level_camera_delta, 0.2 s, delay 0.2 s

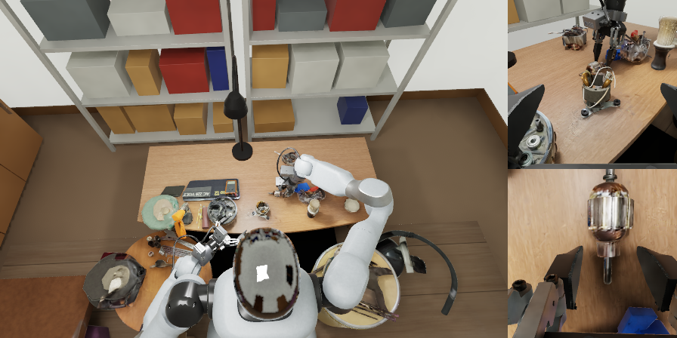R 142 1369 653, -24 97 2, 4 -1 100, 47. L -79 1229 440, 67 21 71, 73 0 -68, 98. Camera 1556, -1 86 50, 100 1 0

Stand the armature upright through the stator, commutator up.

R499509499499500500455 L500500500500500500501
